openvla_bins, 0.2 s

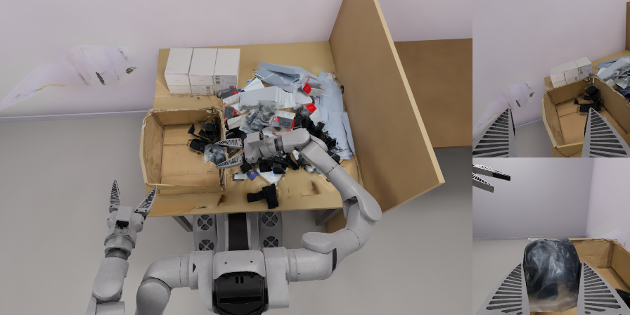R -73 -9 1155, -95 17 27, -4 -90 43, 92. L -338 97 944, -6 -69 72, 95 18 25, 119. Camera 1330, -2 -41 -91

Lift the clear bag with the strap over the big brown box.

128 128 128 128 128 128 171 128 128 128 128 128 128 252
